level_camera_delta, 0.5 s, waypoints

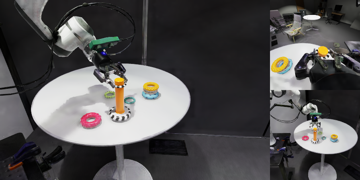R -64 305 613, 61 51 -61, -70 0 -71, 61. Camera 482, 0 48 88, 100 0 0

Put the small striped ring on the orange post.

R500615504499501500460
